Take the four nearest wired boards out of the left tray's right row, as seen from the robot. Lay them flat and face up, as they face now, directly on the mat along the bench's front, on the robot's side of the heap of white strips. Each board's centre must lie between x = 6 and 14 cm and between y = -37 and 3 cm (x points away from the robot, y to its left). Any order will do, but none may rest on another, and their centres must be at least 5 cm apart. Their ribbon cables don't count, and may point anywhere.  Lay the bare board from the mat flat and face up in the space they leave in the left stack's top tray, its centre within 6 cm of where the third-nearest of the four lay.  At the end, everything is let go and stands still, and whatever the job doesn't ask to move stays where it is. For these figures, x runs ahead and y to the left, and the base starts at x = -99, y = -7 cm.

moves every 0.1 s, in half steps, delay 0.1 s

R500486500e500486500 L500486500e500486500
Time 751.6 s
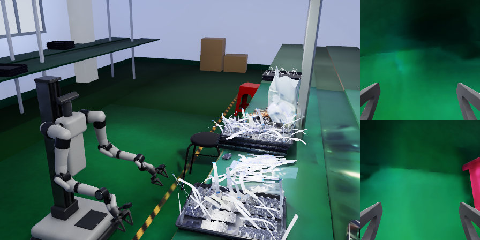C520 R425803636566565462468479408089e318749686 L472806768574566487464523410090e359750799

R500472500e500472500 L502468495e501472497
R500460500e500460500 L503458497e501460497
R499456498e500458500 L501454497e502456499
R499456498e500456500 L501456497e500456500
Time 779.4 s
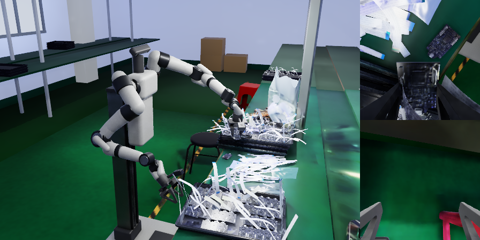C520 R498723589566565462468479408089e394667644 L577680676499600501400499499040e523598732

L470506454498542501500
L471512457500542500500
L471512457500542500500
L468514454500542500500
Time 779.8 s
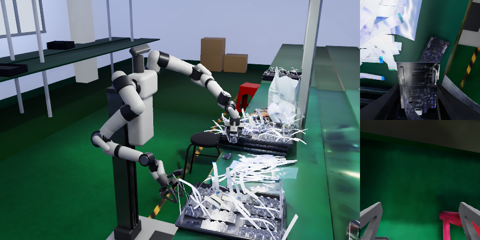C520 R498723589566565462468479408089e394667644 L571683668499600500404499527040e523598731

L471516456500542500500
L469518456500542500500
L469518458500542500500
L470520460500540500500
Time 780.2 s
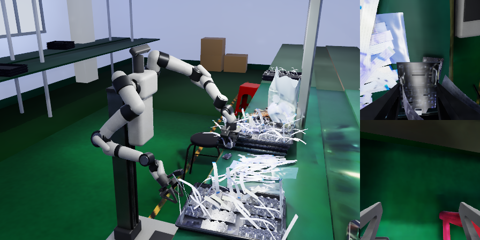C520 R498723589566565462468479408089e394667644 L566686659500600499416500554040e523599728

L471522462502540499500
L471524464503540501500
L469524463503540501500
L471522462501540502500
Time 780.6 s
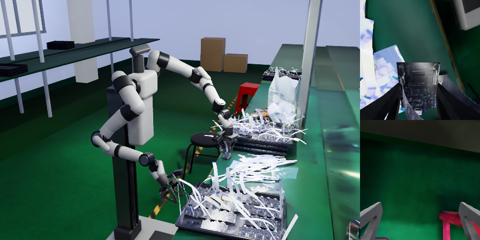C520 R498723589566565462468479408089e394667644 L561690651500600499434501575040e522602724

L469524463501540502500
L473530467502538499500
L477534472502538499500
L483540483503522501500
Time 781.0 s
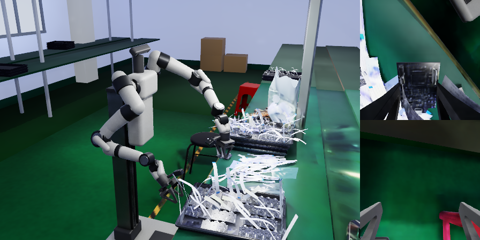C520 R498723589566565462468479408089e394667644 L555696644500600499458500591040e522605719

L493536494500506500500
L497532497
L499526498
L499522496
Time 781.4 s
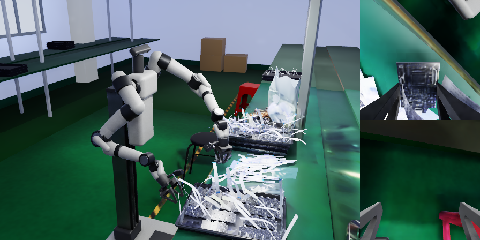C520 R498723589566565462468479408089e394667644 L554702643499600500459500591040e521609717

L498516494
L499516496
L499514496
L499516496
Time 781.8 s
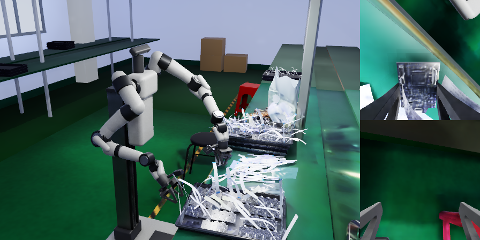C520 R498723589566565462468479408089e394667644 L554705643499600500460500592040e521611715

L500512496
L501506497
hold
L503498497
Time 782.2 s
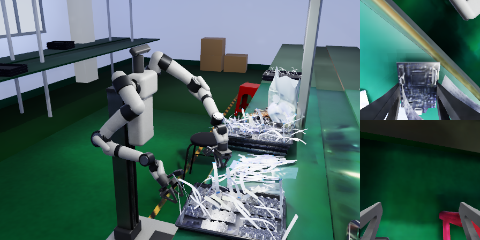C520 R498723589566565462468479408089e394667644 L554707643499600500460500592040e520612715

L503498497
L503498497
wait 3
L500498500500500500514
L500498500500500500510
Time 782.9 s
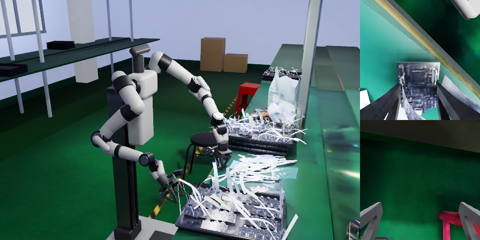C520 R498723589566565462468479408089e394667644 L554707643500600500460500592043e520612715

L500498500500500500506
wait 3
L500484500
L500470500
L509444518503492501500
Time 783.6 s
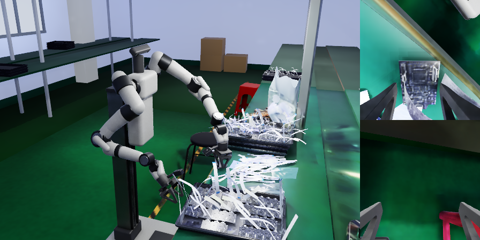C520 R498723589566565462468479408089e394667644 L553705641500600499462501592050e521610716

L522426543505484502500
L542428578508470504500
L551438596508462504500
L553444606508460505500
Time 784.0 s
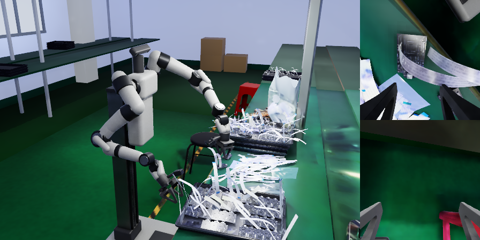C520 R498723589566565462468479408089e394667644 L558693652497600501447497585050e522602724

L550442605508460505500
L550440599507460506500
L549438597507462506500
L549450601507460506500
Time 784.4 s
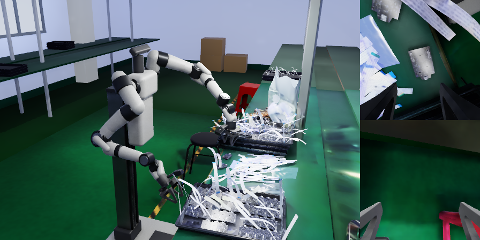C520 R498723589566565462468479408089e394667644 L568683671492600505428491568050e522595735

L549460603507460506500
L548480604507460508500
L550492605507460506500
L542498589507466506500e497508527
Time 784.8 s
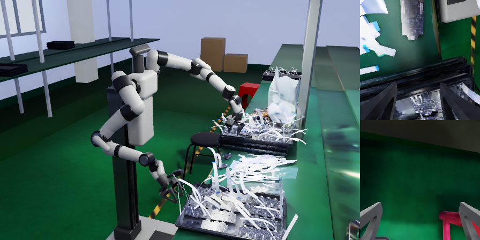C520 R498723589566565462468479408089e394667644 L578678690489599506413487548050e521592741

L530504574505472507500
L515506552504482505500
L508504540502486506500
L506496521501492504500
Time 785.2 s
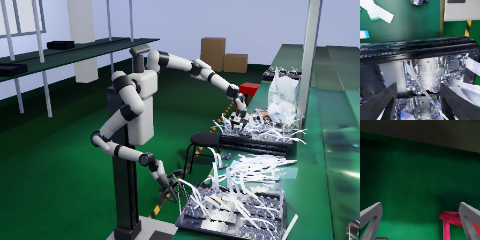C520 R498723589566565462468479408089e394667644 L582679700485599506408484536050e520593744

L502496510
L496496506
L498496505
L498496505
L498496505
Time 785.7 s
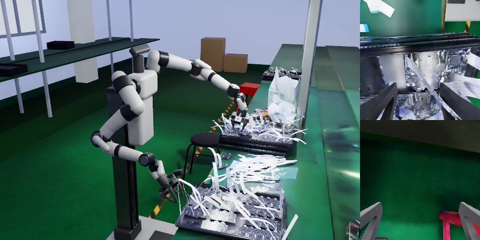C520 R498723589566565462468479408089e394667644 L583679701485599506408483535050e520593744

L499496503
L499496503
hold
hold
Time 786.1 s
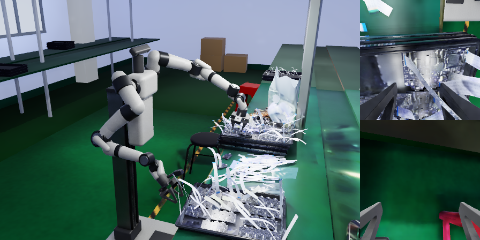C520 R498723589566565462468479408089e394667644 L583679702484599506408483534050e520593744

hold
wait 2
L498516501501500504506
L497530503502500506506
L493540505503500507500
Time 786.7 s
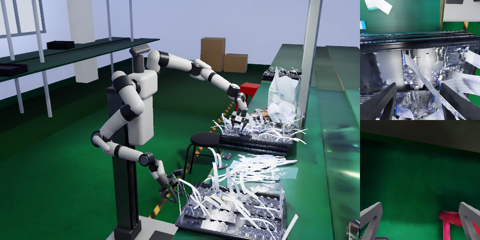C520 R498723589566565462468479408089e394667644 L583681703483598507407481532054e521595744

L490536497501502508500
L493524494500504506500
L496514495
L498514494
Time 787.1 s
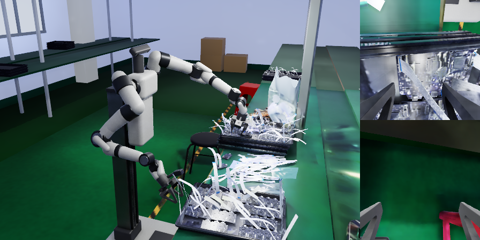C520 R498723589566565462468479408089e394667644 L582686704478597508408477532054e521598742

L500516494
L499518496
L498518494
L500514496
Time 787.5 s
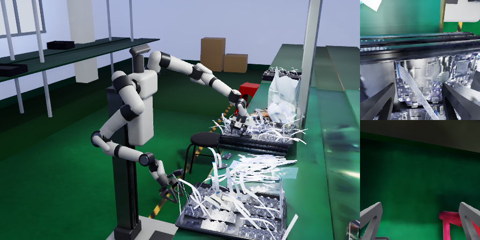C520 R498723589566565462468479408089e394667644 L581689704477597508408476532054e522599741

L502508493
L504504492
L504502492
L504502494
L504502494
L504502494
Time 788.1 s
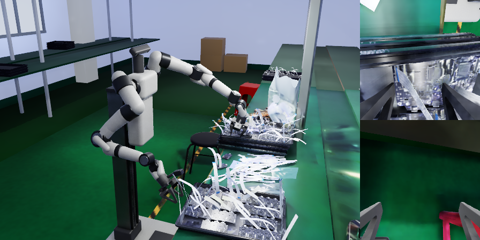C520 R498723589566565462468479408089e394667644 L582690704477597508408476532054e522600741

L500502496
L500502496
L499502496
hold
L499502498500500500495
L499500498500500500495
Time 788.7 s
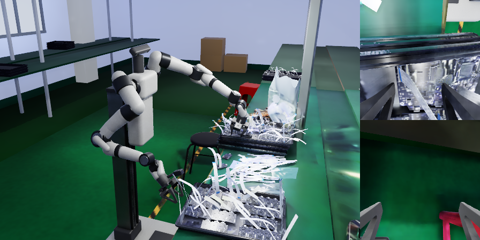C520 R498723589566565462468479408089e394667644 L582690704478597508408477533053e522600741

L497500499500500500490
L496500500501500502490
L499498503501498502490
L499498503501498502490
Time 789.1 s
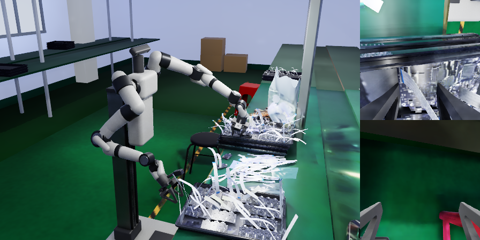C520 R498723589566565462468479408089e394667644 L582690703479597508408477533041e522600741

L498500501500500500490
L498498501500500500495
L497494499488496507495
L497490497472494511495
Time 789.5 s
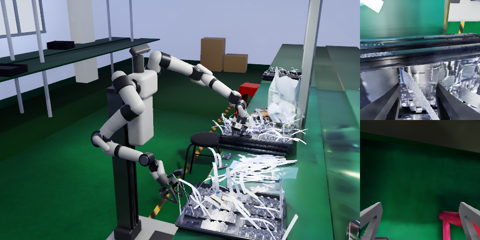C520 R498723589566565462468479408089e394667644 L582690703478597506408477533040e522601742

L495486493463494514505
L497486497464494513500
L496482495469494514500
L493474492473496512500
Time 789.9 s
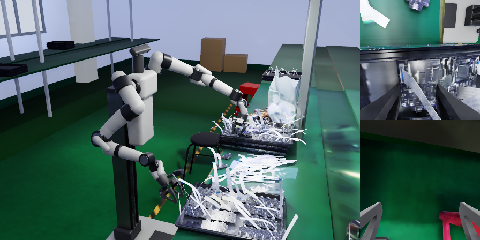C520 R498723589566565462468479408089e394667644 L582688702470593481409478534040e521602746

L486456475493504503500
L478442457511512494500
L468452437514520491500
L469470428505522490500
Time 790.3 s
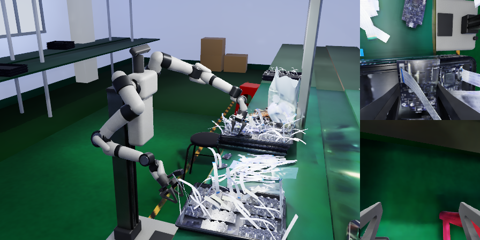C520 R499723589566565462468479408089e394667644 L578680694470594482411479540040e521599747

L471484434503520490500
L483494461504512492500
L486494458503514490500
L484494446502518489500
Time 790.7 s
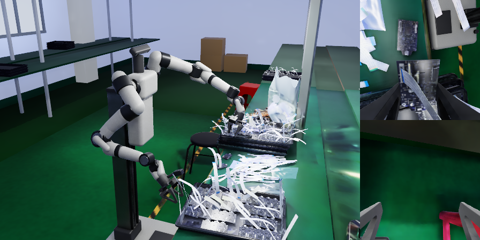C520 R499723589566565462468479408089e394667644 L573680684471595487415481549040e521598744

L471498430502522489500
L480496448501516491500
L483500455501514491500
L484506451502518489500
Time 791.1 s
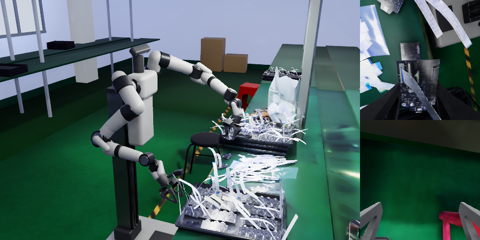C520 R498723589566565462468479408089e394667644 L568681673474596491421485559040e522598739

L474514437504522488500
L478506448502516493500
L482508451502514493500
L484514451503516490500
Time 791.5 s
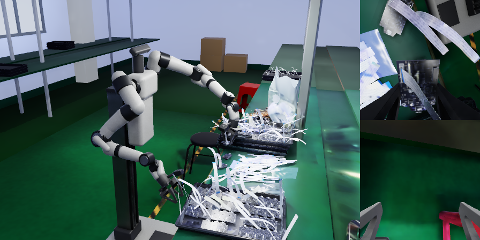C520 R498723589566565462468479408089e394667644 L563683663478598495428487568040e523600732

L474520437502522489500
L481512456500514494500
L483512460502514493500
L485516454503516490500
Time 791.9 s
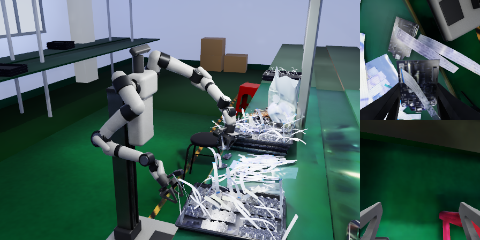C520 R498723589566565462468479408089e394667644 L559686653483599499435489575040e523602725

L472522436502522489500
L475512450500518494500
L481512456500516494500
L487518454503516490500
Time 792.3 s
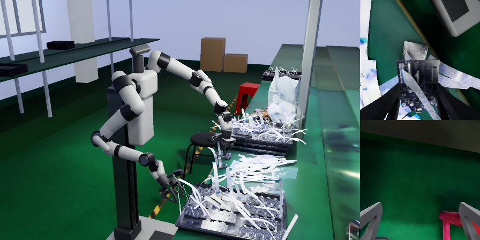C520 R498723589566565462468479408089e394667644 L554690643488599502444492582040e522605717

L475524439503522490500
L471512451500518496500
L478516457500516494500
L487526460503516490500
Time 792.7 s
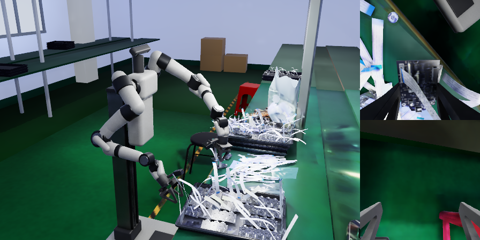C520 R498723589566565462468479408089e394667644 L550694633492600504453493588040e520608708

L481532456503518490500
L476518460500514496500
L490518480499508498500
L505524496
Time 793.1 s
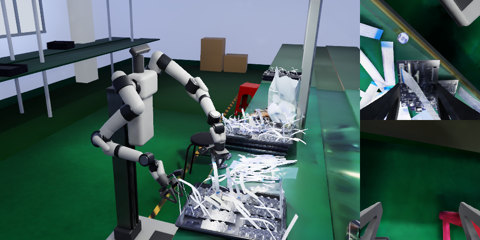C520 R498723589566565462468479408089e394667644 L546699626496600506461493592040e517611702

L504528500
L504522499
L501512491
L502510493
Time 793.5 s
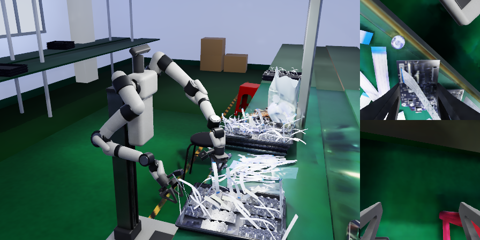C520 R498723589566565462468479408089e394667644 L546705627496600507461492592040e516614700

L505510496
L505510496
L504508494
L504502494
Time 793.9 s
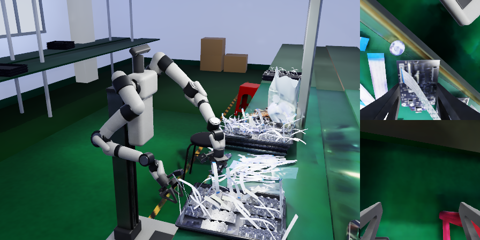C520 R498723589566565462468479408089e394667644 L546708627496600507461492592040e515615698

L505500496
L504500499
L504500499
L504500499
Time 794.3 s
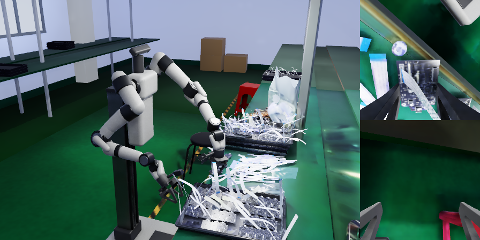C520 R498723589566565462468479408089e394667644 L546708627496600507461492592040e515616698

L504500499
hold
hold
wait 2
L503498501499498498514
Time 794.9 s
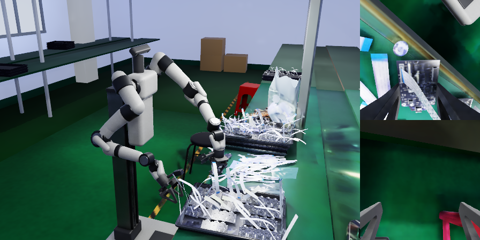C520 R498723589566565462468479408089e394667644 L546708627497600507462493592040e515616698

L503498501499498498510
L500496500500500500506
L502494499
L500496500
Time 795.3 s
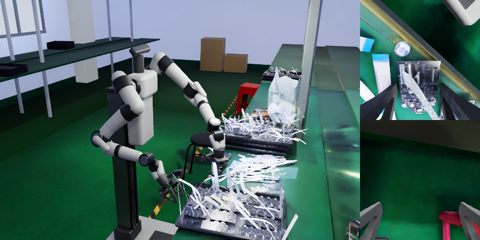C520 R498723589566565462468479408089e394667644 L546708626497600506461494592050e515615699

hold
L500496500
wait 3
L501486502
L501472502
L514454525501490497500
L525448550501480497500
L543466586501468497500
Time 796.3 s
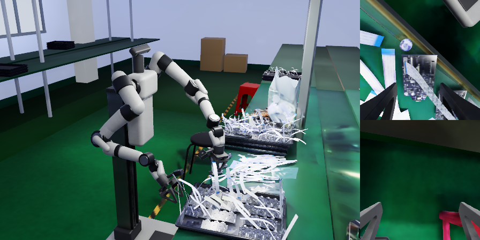C520 R498723589566565462468479408089e394667644 L546700628497600503457496590050e518612705

L556486609501460497500
L557498617500456496500
L552498615499458496500
L548492606499460496500
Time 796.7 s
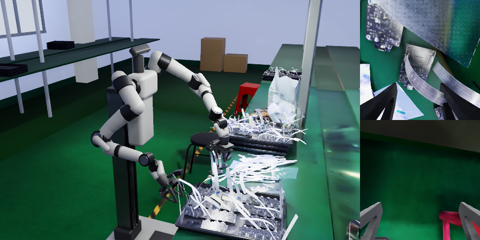C520 R498723589566565462468479408089e394667644 L556698649497600502433496574050e522608720

L551492602499460496500
L543494586499466496500
L534494573499472496500
L521494545499482498500
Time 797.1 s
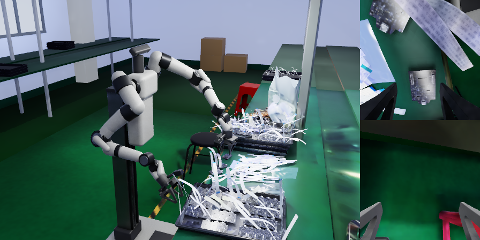C520 R498723589566565462468479408089e394667644 L563698667498600502418498557050e522605732

L515494529497488499500
L511494511497492499500e499504515
L508494503
hold
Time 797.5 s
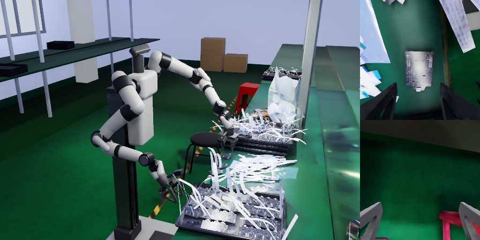C520 R498723589566565462468479408089e394667644 L566696670500600500415500552050e522604736

L497502503
hold
hold
hold
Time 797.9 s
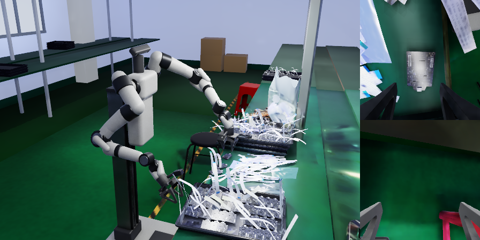C520 R498723589566565462468479408089e394667644 L566697670499600500415499552050e522605736

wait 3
L501516504500502500506
L502530506500504500506
L502538506500506500500
L503530501
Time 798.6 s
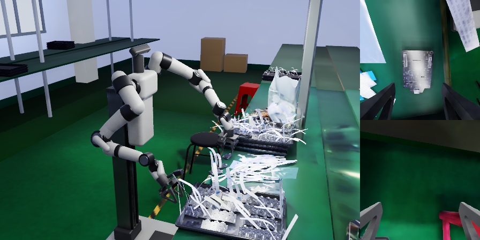C520 R498723589566565462468479408089e394667644 L566702673498600502415498553054e522607736

L500522494497506499500
L499514492
L502512495
L503512492
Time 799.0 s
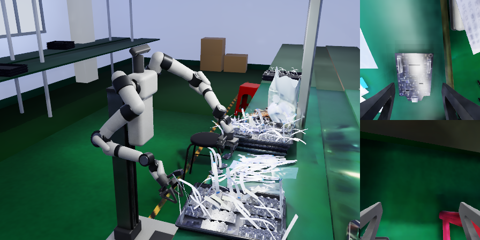C520 R498723589566565462468479408089e394667644 L566705674498600502416497554054e522609736

L501514491
L501514491
L501512491
L503506490
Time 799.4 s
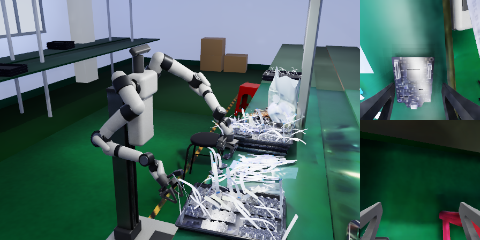C520 R498723589566565462468479408089e394667644 L566708674498600502416497554054e522611735

L503500490
L505498490
L505498490
L505498490
L503496490
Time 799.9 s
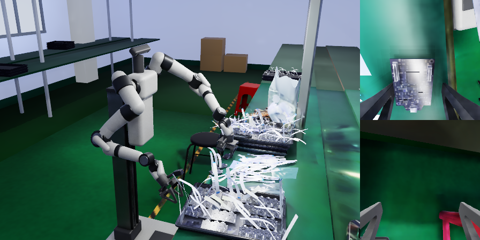C520 R498723589566565462468479408089e394667644 L566708673498600502416498555054e522611735

L502498493
L501498497
hold
hold
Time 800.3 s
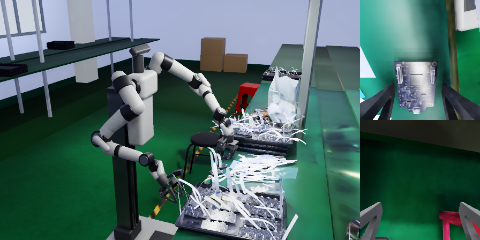C520 R498723589566565462468479408089e394667644 L566708673499600501417498555054e522611735

hold
L500498500500500500495
L500498500500500500495
L500498500500500500490
L500498500500500500490
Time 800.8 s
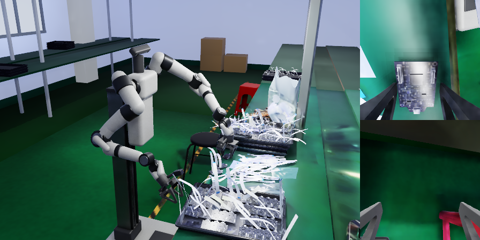C520 R498723589566565462468479408089e394667644 L566708673499600501417499555047e522611735

L500498500500500500490
L500498500500500500490
L500498500500500500495
L500452500500500500495
